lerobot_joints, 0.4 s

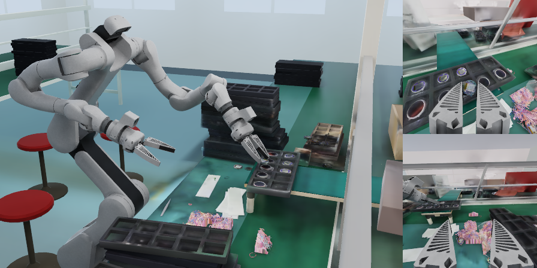R joints -127 3 7 -164 5 -18 5, 345 -258 274, 94 -1 -35, -1 -100 -1, 119. L joints 24 17 24 -109 -61 73 39, 651 23 200, 68 -27 -68, -37 -93 0, 41. Camera 974 -1609 903, -32 88 -34, 94 34 0
{"right_j1.pos": -127.0, "right_j2.pos": 3.0, "right_j3.pos": 7.3, "right_j4.pos": -164.1, "right_j5.pos": 5.2, "right_j6.pos": -17.5, "right_j7.pos": 4.7, "right_grip.pos": 99, "left_j1.pos": 24.2, "left_j2.pos": 16.7, "left_j3.pos": 24.0, "left_j4.pos": -108.9, "left_j5.pos": -60.5, "left_j6.pos": 73.3, "left_j7.pos": 38.7, "left_grip.pos": 34}

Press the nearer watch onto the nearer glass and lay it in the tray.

{"right_j1.pos": -127.0, "right_j2.pos": 3.0, "right_j3.pos": 7.3, "right_j4.pos": -164.1, "right_j5.pos": 5.2, "right_j6.pos": -17.5, "right_j7.pos": 4.7, "right_grip.pos": 99, "left_j1.pos": 11.5, "left_j2.pos": 13.0, "left_j3.pos": 32.1, "left_j4.pos": -91.7, "left_j5.pos": -59.0, "left_j6.pos": 67.7, "left_j7.pos": 35.3, "left_grip.pos": 29}
